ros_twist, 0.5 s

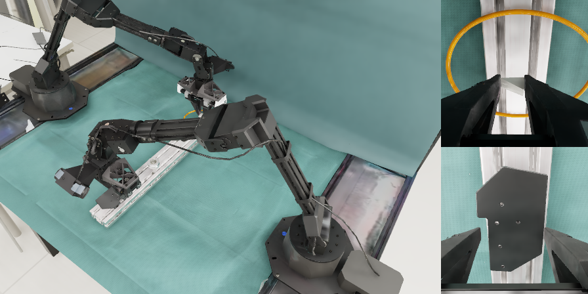R -158 2 67, -1 3 -100, 1 100 3, 53. L 206 10 67, -1 -2 -100, 1 -100 2, 18. Camera -460 -528 815, 56 39 -73, 58 -81 1

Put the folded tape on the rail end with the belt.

right_twist: {linear: {x: -0.004, y: 0.009, z: -0.024}, angular: {x: -0.04, y: -0.02, z: 0.01}}
right_gripper: {position: 0.049}
left_twist: {linear: {x: 0.002, y: -0.009, z: -0.023}, angular: {x: 0.04, y: 0.02, z: -0.01}}
left_gripper: {position: 0.015}
